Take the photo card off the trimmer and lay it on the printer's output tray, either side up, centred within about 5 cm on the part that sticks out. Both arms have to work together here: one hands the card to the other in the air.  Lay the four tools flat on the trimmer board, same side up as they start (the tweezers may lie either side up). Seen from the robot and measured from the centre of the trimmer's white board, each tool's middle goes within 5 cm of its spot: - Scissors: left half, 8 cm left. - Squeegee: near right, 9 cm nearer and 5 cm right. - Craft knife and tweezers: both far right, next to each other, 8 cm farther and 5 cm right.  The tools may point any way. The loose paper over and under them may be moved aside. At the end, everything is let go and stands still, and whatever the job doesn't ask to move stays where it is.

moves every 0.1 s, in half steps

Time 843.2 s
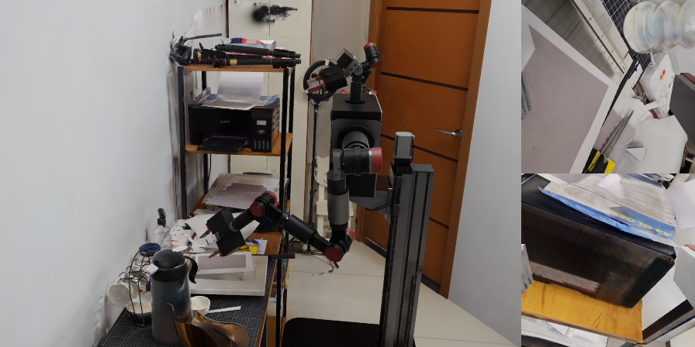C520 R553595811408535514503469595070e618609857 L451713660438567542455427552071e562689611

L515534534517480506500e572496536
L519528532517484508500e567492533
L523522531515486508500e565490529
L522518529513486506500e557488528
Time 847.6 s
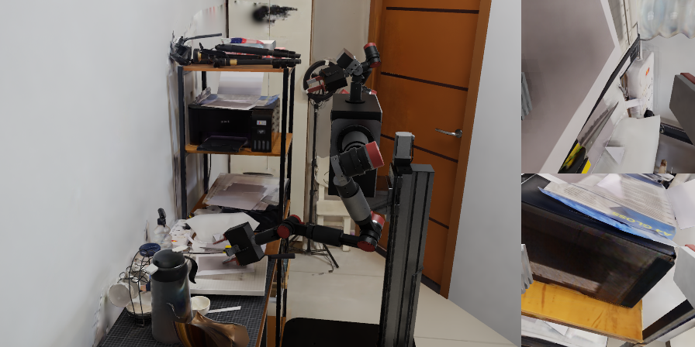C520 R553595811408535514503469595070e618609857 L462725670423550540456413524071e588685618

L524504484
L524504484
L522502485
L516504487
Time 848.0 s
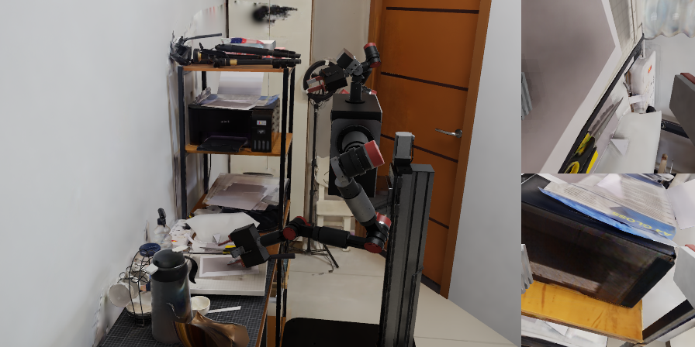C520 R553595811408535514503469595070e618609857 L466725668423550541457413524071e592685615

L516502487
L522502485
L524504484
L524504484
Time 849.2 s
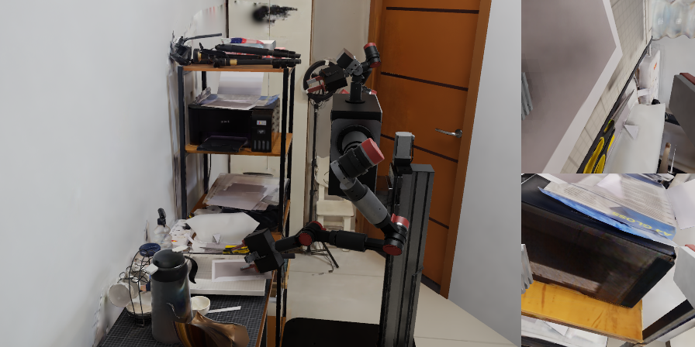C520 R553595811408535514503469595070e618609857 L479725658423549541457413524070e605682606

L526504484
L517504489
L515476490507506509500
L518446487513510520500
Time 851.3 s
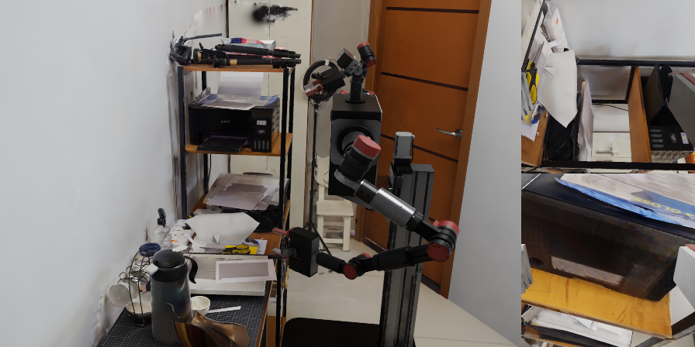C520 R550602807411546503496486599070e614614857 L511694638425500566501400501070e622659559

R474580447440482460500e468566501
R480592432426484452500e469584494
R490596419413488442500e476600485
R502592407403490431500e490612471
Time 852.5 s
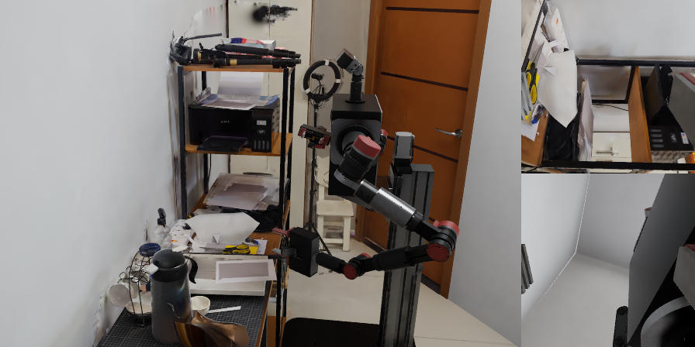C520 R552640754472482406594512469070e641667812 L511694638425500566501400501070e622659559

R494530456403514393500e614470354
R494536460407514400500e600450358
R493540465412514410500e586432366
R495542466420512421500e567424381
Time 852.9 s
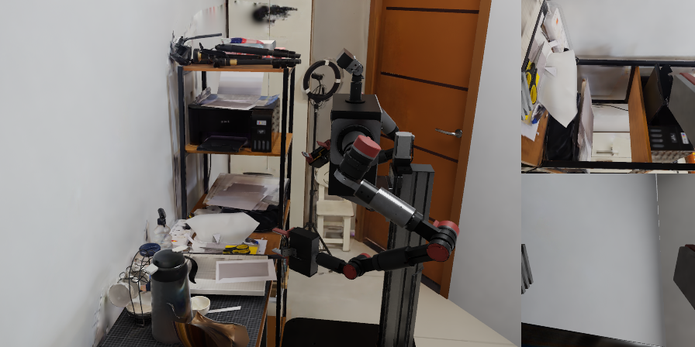C520 R551649746439457433568428484070e661657783 L511694638425500566501400501070e622659559

R500542470429512432500e549422396
R500538474441512442500e535424410
R500530476453510454500e522436430
R501522482465508469500e513454452
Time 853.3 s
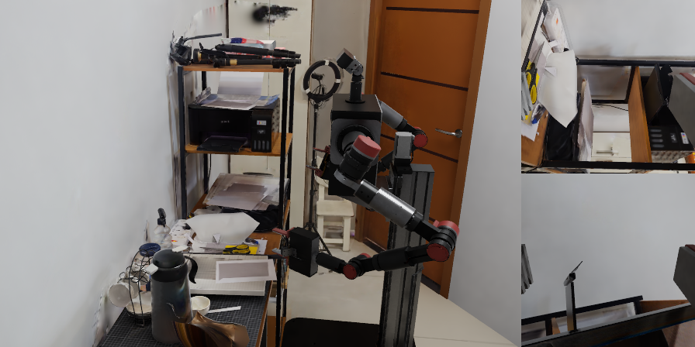C520 R551656740418463456534407516070e668643766 L511694638425500566501400501070e622659559

R501512490479504483500e506476473
R501504496493502495500e501492490
hold
hold
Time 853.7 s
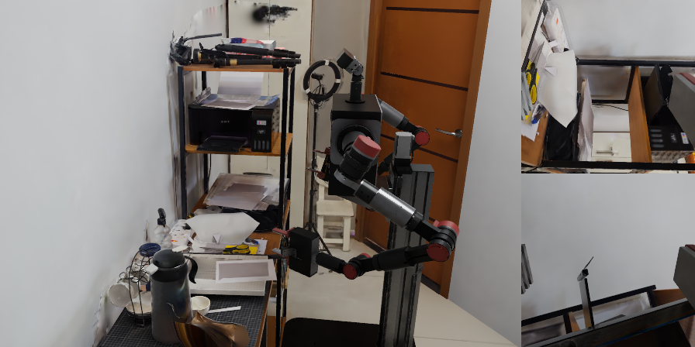C520 R551657739416465459529407521070e669640763 L511694638425500566501400501070e622659559

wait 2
R497506496e498504500
R490522487506500497500e496508499
R482542472513502494500e493514495
R477560455521502491500e488520490
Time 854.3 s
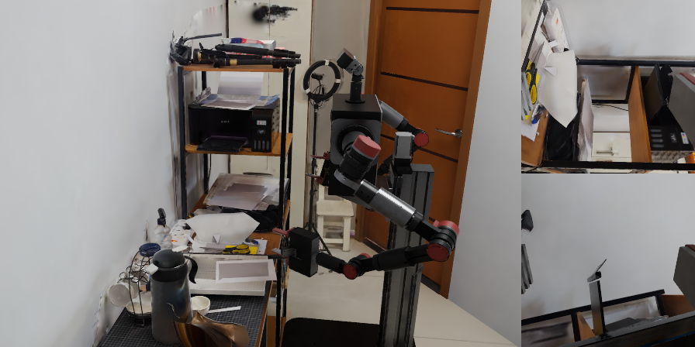C520 R549664734414471458526404514070e668642762 L511694638425500566501400501070e622659559

R473578437525500488500e484526486
R468592422531498489500e480536485
R470602407539494490500e473540484
R474610395545490491500e471542480
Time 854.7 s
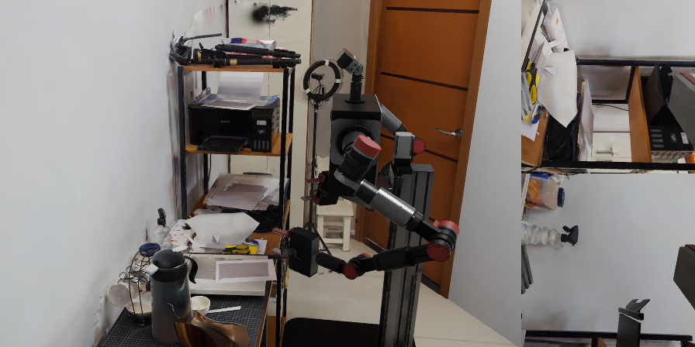C520 R543686716414491450518402487070e663650758 L511694638425500566501400501070e622659559

R479616382551486492500e465544479
R483616373558482498500e461546479
R493612368563476503500e456548478
R499608369568470508500e452548479
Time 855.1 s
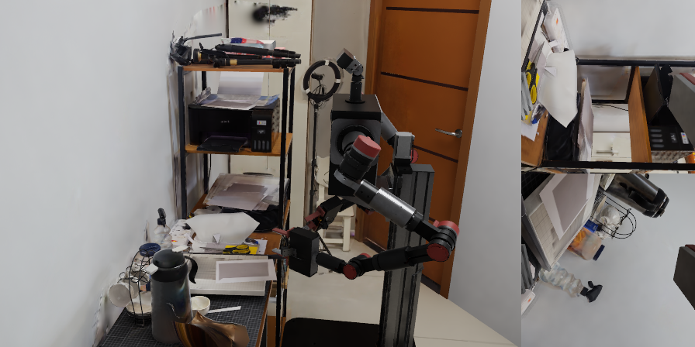C520 R541712688423518439524419447070e654660754 L511694638425500566501400501070e622659559

R502602376573466516500e448546479
R504594390576464523500e446544478
R502584405579462529500e444540478
R499574421582460535500e443538480
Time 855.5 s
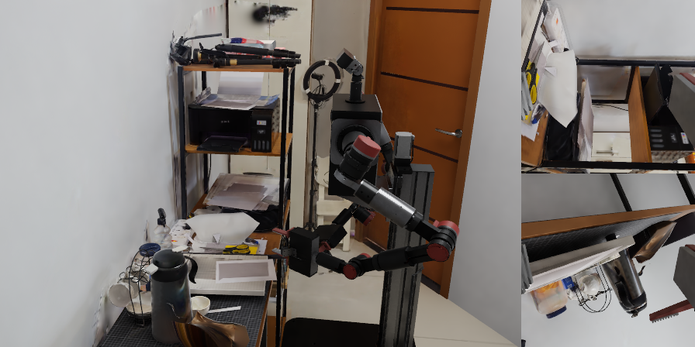C520 R542733666436543437555468422070e643669749 L511694638425500566501400501070e622659559

R489564441583460540500e441536482
R480550460581460545500e441530482
R468534476580462549500e443526484
R460518488574468550500e443524486
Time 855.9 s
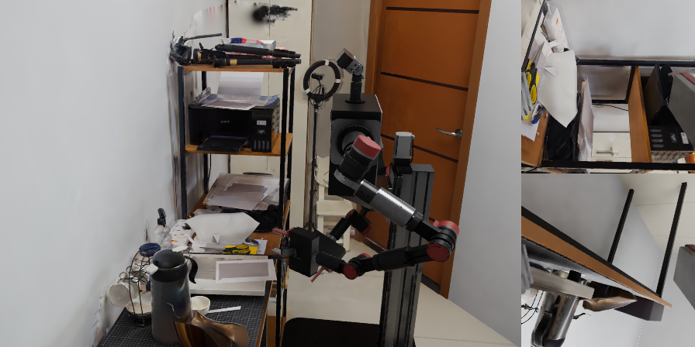C520 R537743658435557450575537444070e630675745 L511694638425500566501400501070e622659559

R453502497572470552500e447520485
R450488501568474549500e450516487
R448478504561478546500e454512489
R452472505553482543500e460510490
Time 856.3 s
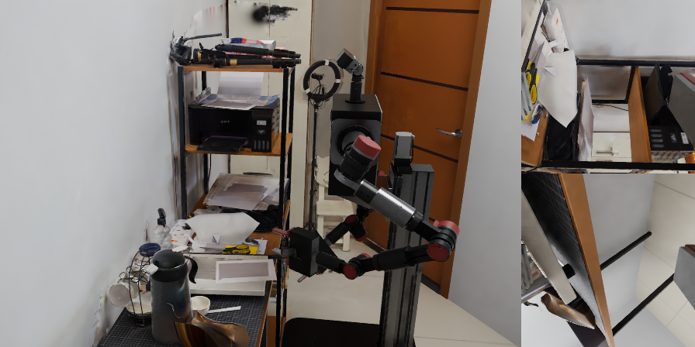C520 R527740659423552464559580489070e620679743 L511694638425500566501400501070e622659559

R458470506544486538500e467506493
R466472505535492529500e473504494
R476476503525494521500e479502495
R486484502514496512500e490502497
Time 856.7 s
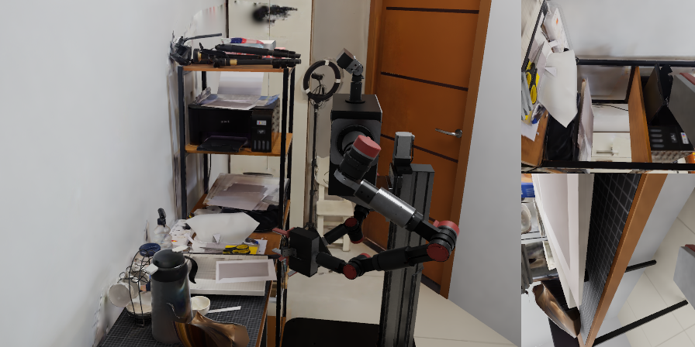C520 R520735660415544470542590513070e615680742 L511694638425500566501400501070e622659559

R496496501505500505500e496500499
hold
hold
hold
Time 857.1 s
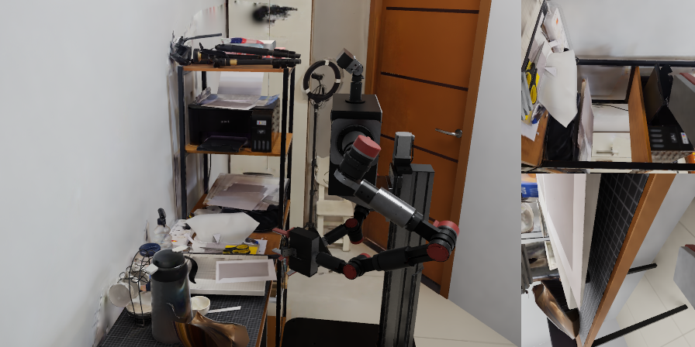C520 R520734660415543471541590514070e614680741 L511694638425500566501400501070e622659559

hold
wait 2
R487502496500500500472
R479506493500500500472
R475506492500500500482
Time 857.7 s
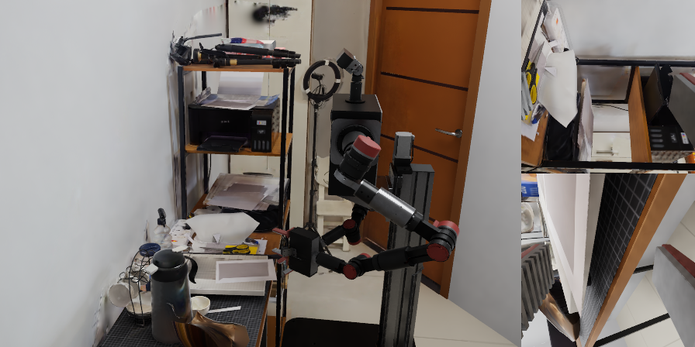C520 R517735659414543471540590515047e612680740 L511694638425500566501400501070e622659559

R474508490500498500493
R476506491
R476504491500500500484e487490482
R475502492500500500485e487488480
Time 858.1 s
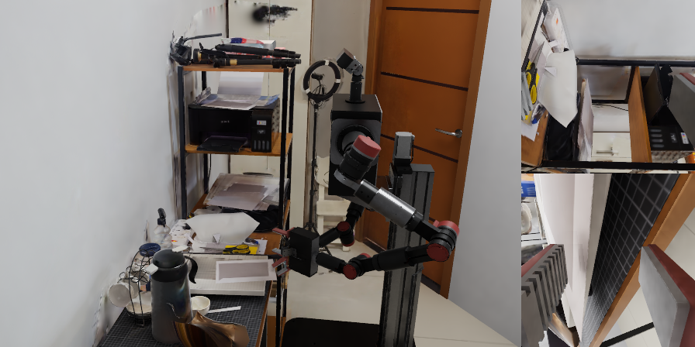C520 R512736657415543470540590515033e607679737 L511694638425500566501400501070e622659559

R476502489500500500493
R474502490
R476502491
R487500496500500500471
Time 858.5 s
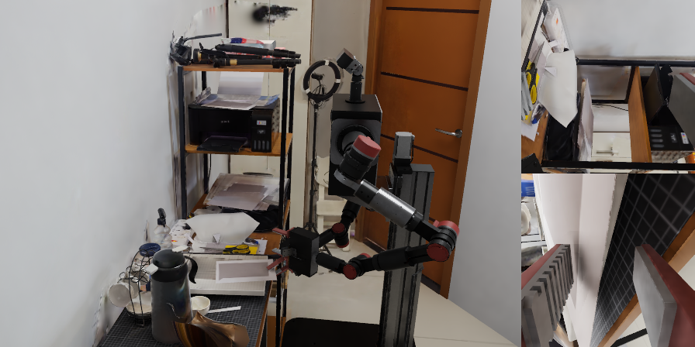C520 R507737655415543471540590515024e603678735 L511694638425500566501400501070e622659559

R498500498500500500471
R500500500498500500482
R500502502500500500489
R500504502502500500490
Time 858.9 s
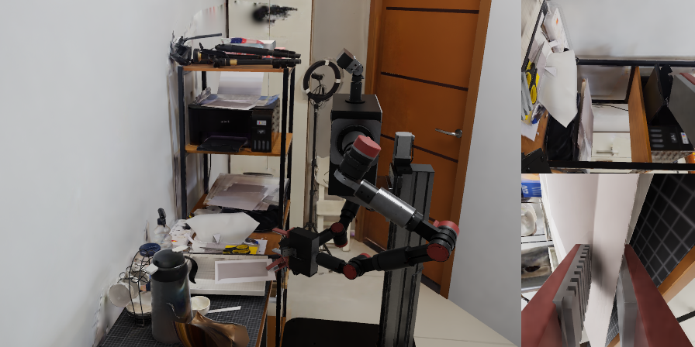C520 R506735655414541470539591514012e602678735 L511694638425500566501400501070e622659559

R502502500502500500490
R484466500497500507490
R464430503494500515490
R463418507491498522491
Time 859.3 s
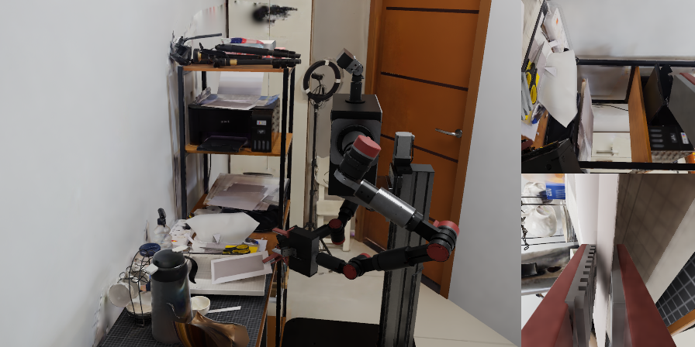C520 R501725655411534469532594511005e602679737 L511694638425500566501400501070e622659559

R467418511491494524495
R472420514491492524500
R477416511491494524500
R485412506491494524500e502514528
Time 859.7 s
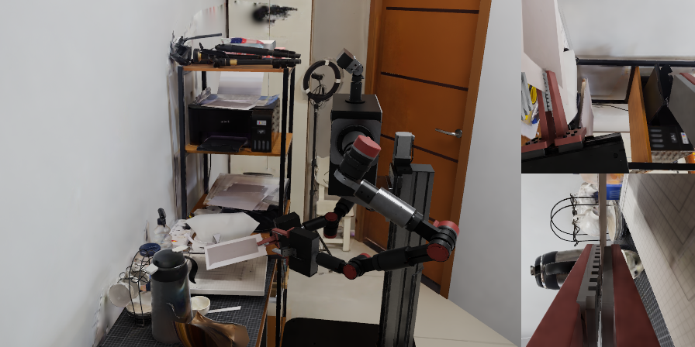C520 R496708657409516463515599506001e601683745 L511694638425500566501400501070e622659559

R490410503491492520500
R493410505493492519500
R494408503491492520500
R498450500496494511500
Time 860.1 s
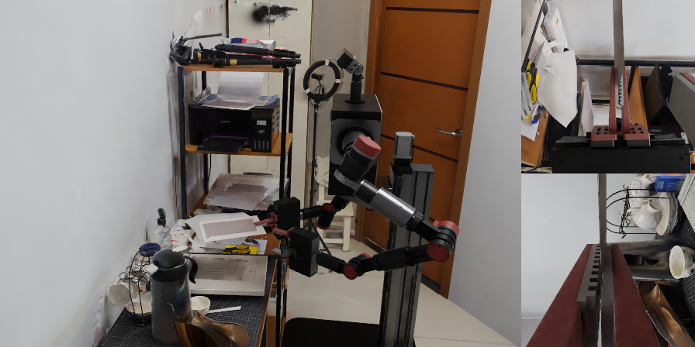C520 R495689658410501457501600500001e601686749 L511694638425500566501400501070e622659559

R500490500
hold
hold
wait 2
L491498507
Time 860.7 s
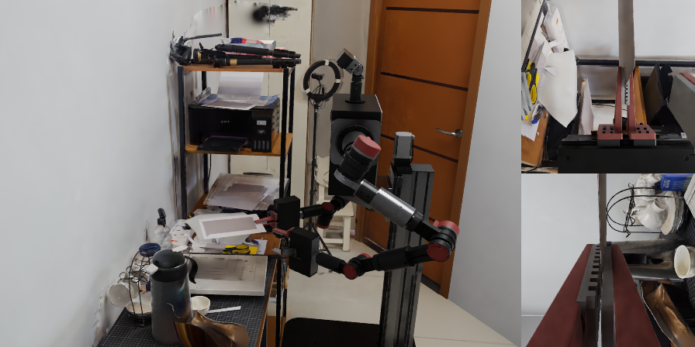C520 R495689658410501457501600500001e601686750 L511694638425500566500400501070e622660559

L484496516
L483496519500498498500
L483496519
L484496516500498500500
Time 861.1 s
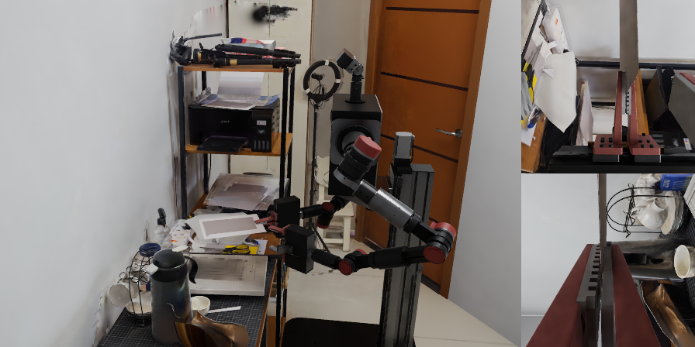C520 R495689658410501457501600500001e601686750 L508694642424501565499400501070e621663562

L486496514
L488498512500498500500
L488498512
L490496512
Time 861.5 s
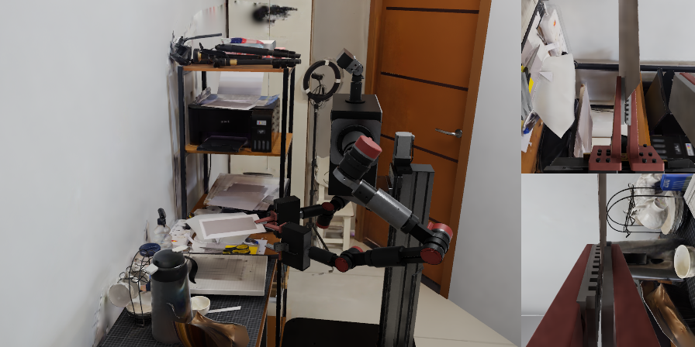C520 R495689658410501457501600500001e601686750 L505693644424501565499400501070e620666565

L493498507500498500500
L480484515500498500472
L468468527500500500472
L480478517500500500460
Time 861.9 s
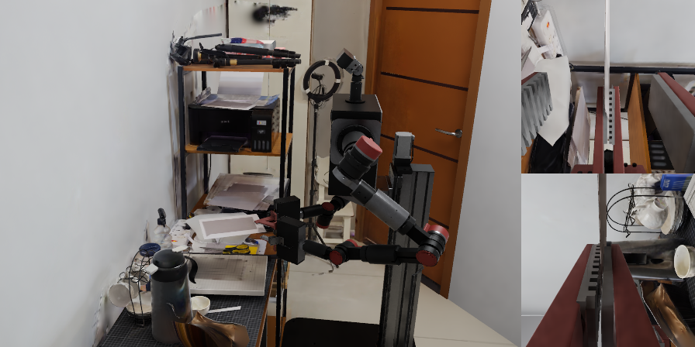C520 R495689658410501457501600500001e601686750 L500689648423501564500400501043e618668568

L496496503500500500460
L500500500500500500462
L500500500500500500474
L500500500500500500486
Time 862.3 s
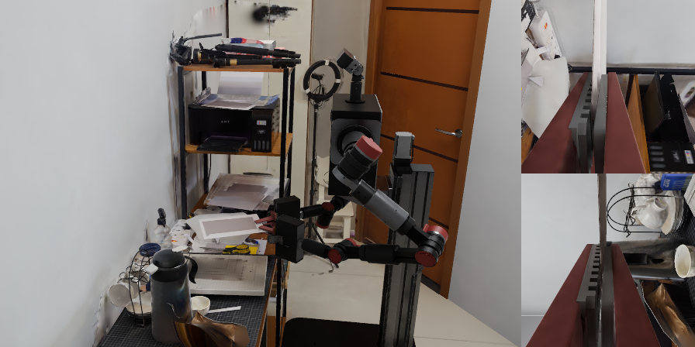C520 R495689658410501457501600500001e601686750 L500689648423501564500400501002e618669568

hold
hold
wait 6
R498500500500500500540
R500500500500500500540
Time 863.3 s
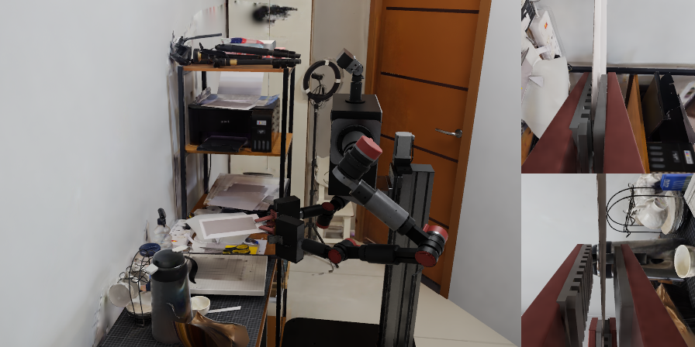C520 R495689658410501457501600500016e601686750 L500689648423501564500400501001e618669568

R500500500500500500540
R500500500500500500540
R500500500500500500536
R500500500500500500523
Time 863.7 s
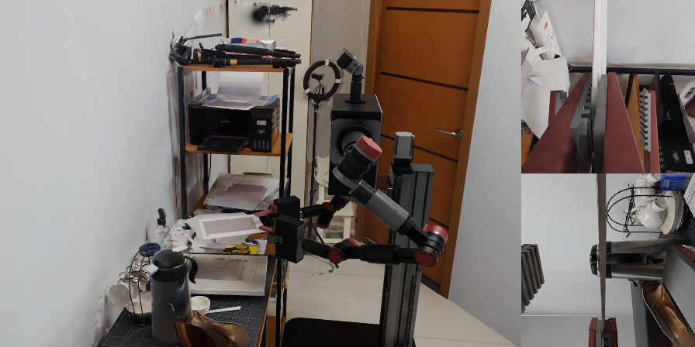C520 R495689658410501457501600500064e601686750 L500689648423501564500400501001e618669568

R500500500500500500511
hold
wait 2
R521482507
R540464514
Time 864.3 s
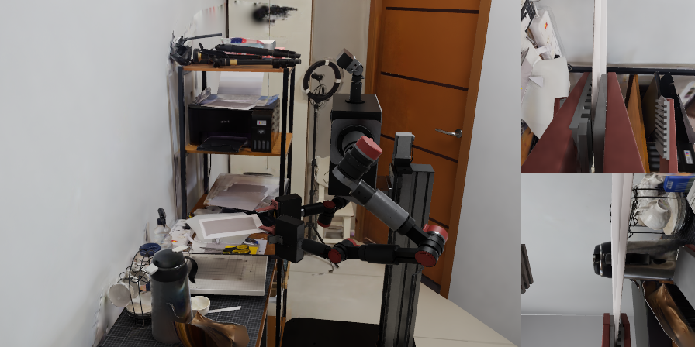C520 R497686659410500456500600500070e604686751 L500689648423501564500400501001e618669568

R549460515
R549462515
R527478508
R506498501
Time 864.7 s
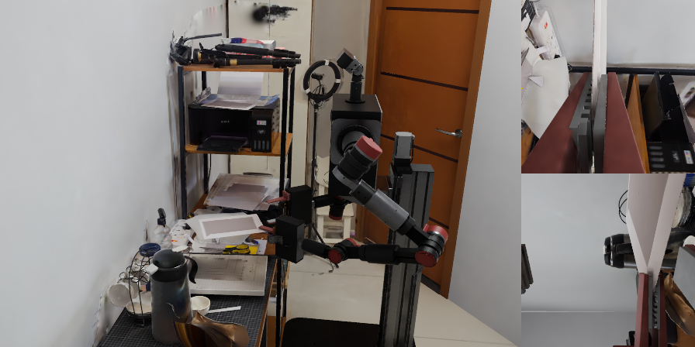C520 R506679661410500456500600500070e615684751 L500689648423501564500400501001e618669568

hold
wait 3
R501510510500502498500e507500505
R509538537501506496500e520504523
R525572573505508493500e534508554
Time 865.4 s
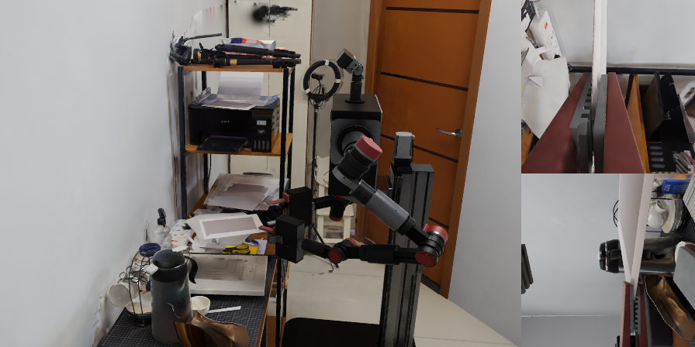C520 R507685666409503459503600500070e618684755 L500689648423501564500400501001e618669568

R541596603507510491500e550508580
R557606629507510491500e563500598
R574606645507508491500e571488615
R589596653509506493500e575474626
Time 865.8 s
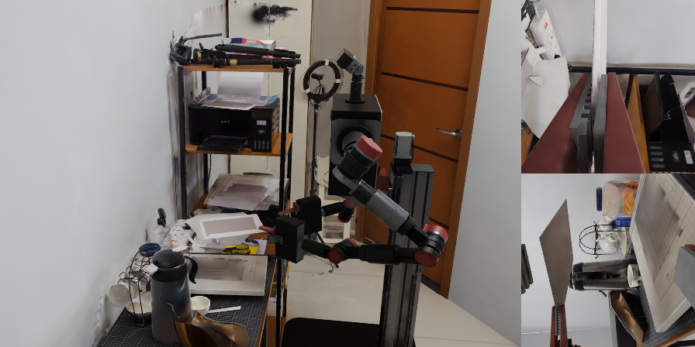C520 R520707695407510465510599504070e631683777 L500689648423501564500400501001e618669568

R601578653509502495500e574458631
R608554644507496495500e570442631
R610534629505492495500e559430627
R603516610503490495500e545424615
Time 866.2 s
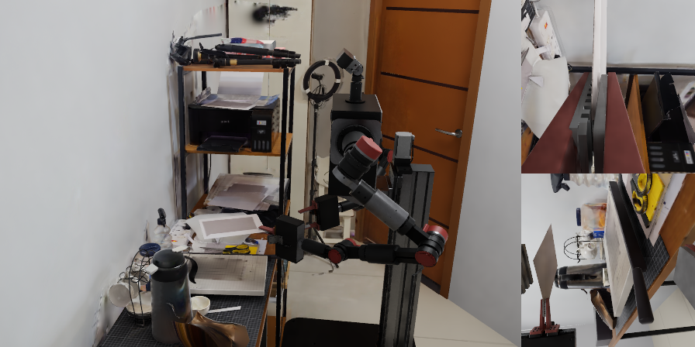C520 R543717725408515463514599507070e644671804 L500689648423501564500400501001e618669568

R592504590501488496500e533426598
R577496568501486496500e522432580
R558492548501488496500e513446561
R532494528500494498500e505468534
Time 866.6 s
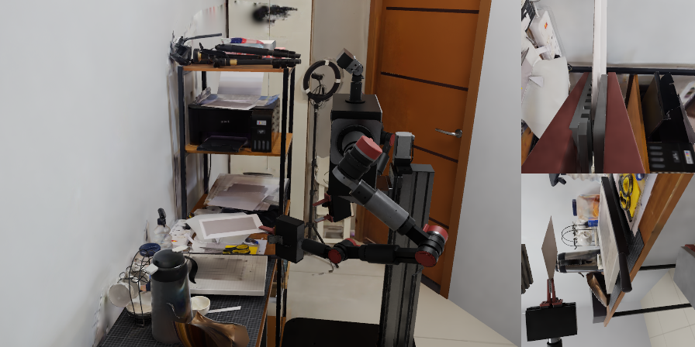C520 R557716738412518456516598508070e649658819 L500689648423501564500400501001e618669568

R511498508e502490512
hold
hold
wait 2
L482468531500504500499
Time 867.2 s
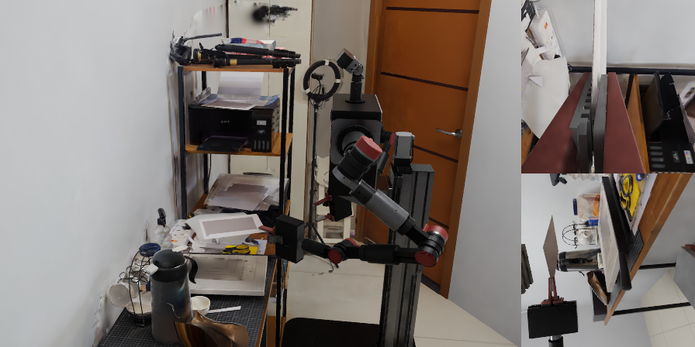C520 R558715739412518455516598508070e649657820 L499688650424502564499400501001e616670569

L463436562500508500499
L456424569500508502499
L458428569500508500499
L458426569502510500499
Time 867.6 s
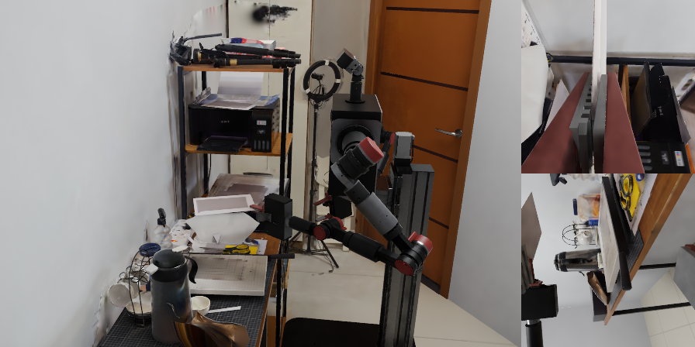C520 R558715739412518455516598508070e649657820 L491673665428502569499400501001e604680574

L456426569500510502499
L460424571500508502499
L464422570500508502499
L474420571500512502499e387530555
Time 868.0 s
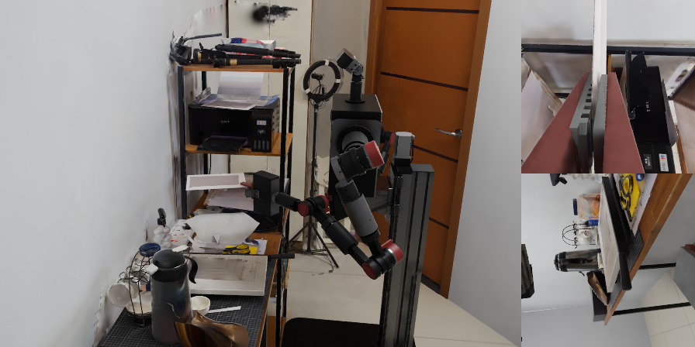C520 R558715739412518455516598508070e649657820 L483657680433502574499400502001e582689585

L482416571502512502499e385520557
L490414570500512502499
L494412570500512502499
L496412571500512500499
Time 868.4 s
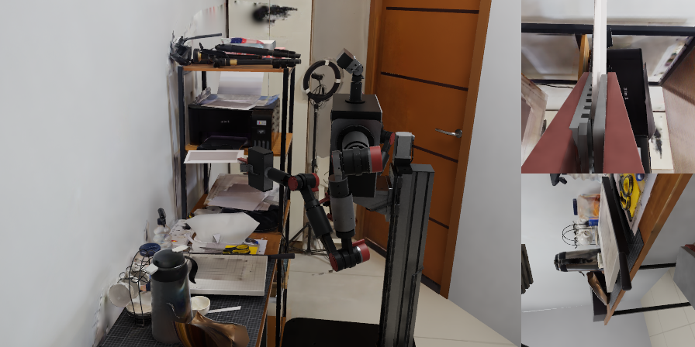C520 R558715739412518455516598508070e649657820 L481639695440501580500400501001e560691599

L496412571500514500499
L498448539502508502499e456484557
L499484508e503496524
hold
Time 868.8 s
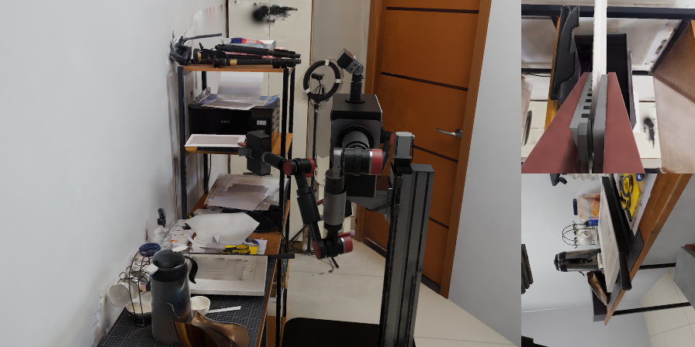C520 R558715739412518455516598508070e649657820 L481629703444499583501400500001e550688610

hold
hold
L499502510e497498505
L494508539e491494520
L488512572500500498499e485488537
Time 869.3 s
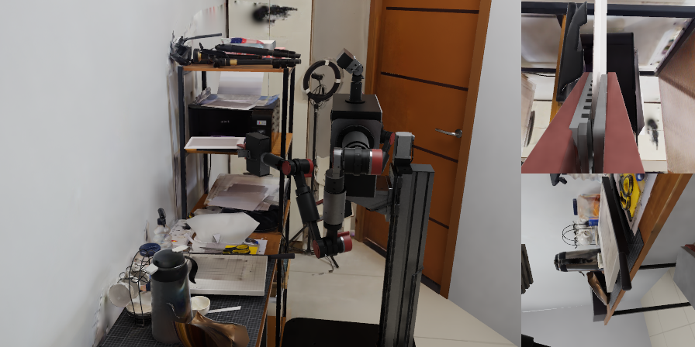C520 R558715739412518455516598508070e649657820 L479632709444501583499400501001e549687613

L490510598e479482552
L493512616500502500499e478476556
L500512623500504500499e476472560
L509510620500506502499e480472556
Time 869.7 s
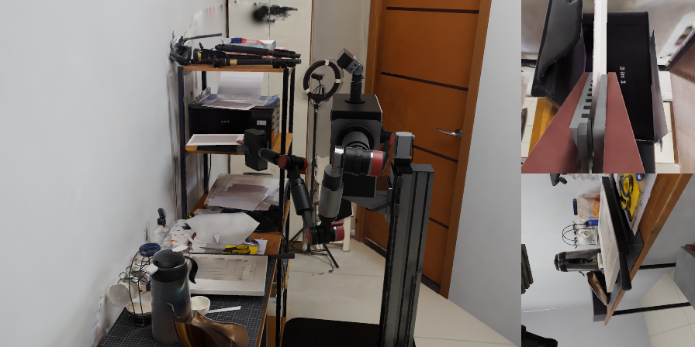C520 R558715739412518455516598508070e649657820 L479636734446502584498400501001e545682624

L514508607501508504499e483472549
L514506581499506504499e487478538
L511502547e491486524
L505498518e497494508
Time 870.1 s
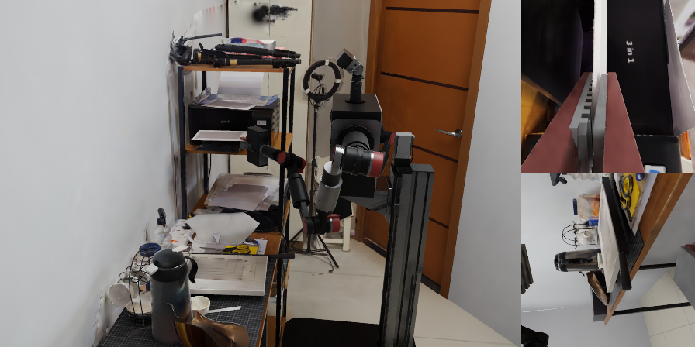C520 R558715739412518455516598508070e649657820 L481637749448501586500400501001e542678631

hold
hold
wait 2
L501510504
L501522508
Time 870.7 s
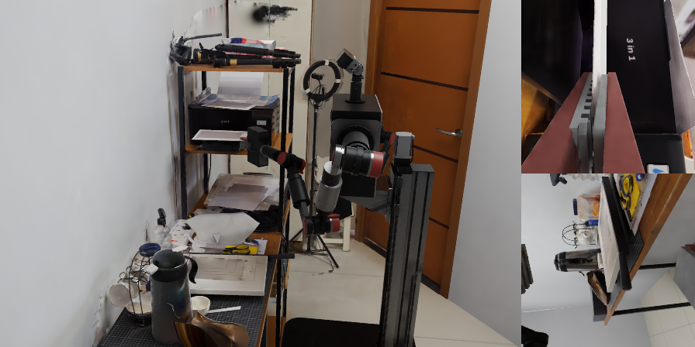C520 R558715739412518455516598508070e649657820 L481638750449501586501400501001e543678632

L501526508
L503526508
L503526508500502500499e531506506
L501528508e533506507
